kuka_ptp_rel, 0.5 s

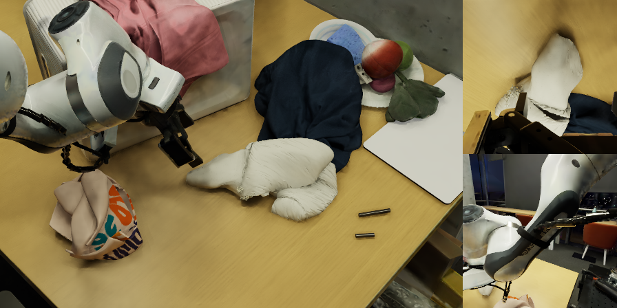R joints 41 46 -19 -93 -23 149 81, 699 271 102, 39 -26 -89, 55 84 0, 88. Camera 234 -299 947, 45 46 -76, 71 -70 0

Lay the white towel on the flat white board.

PTP_REL {A1 -2.44, A2 5.76, A3 1.48, A4 3.21, A5 1.55, A6 2.20, A7 -0.36}
GRIP(87.6)
